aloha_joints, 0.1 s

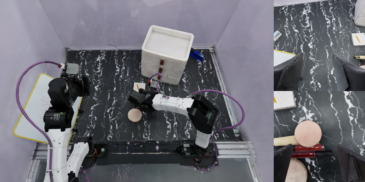R joints 59 105 72 -43 42 70, 267 -35 68, 67 -20 -71, -28 -96 0, 79. L joints 1 42 62 -39 9 3, 251 285 323, 94 -14 -31, -14 -99 0, 55. Camera -178 32 975, 50 0 -87, -1 -100 -1
[0.020, 0.734, 1.090, -0.673, 0.151, 0.047, 0.60, 1.035, 1.831, 1.256, -0.756, 0.730, 1.229, 0.87]

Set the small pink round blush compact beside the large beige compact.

[0.020, 0.734, 1.090, -0.673, 0.151, 0.047, 0.59, 1.008, 2.053, 1.552, -1.037, 0.774, 1.486, 0.93]
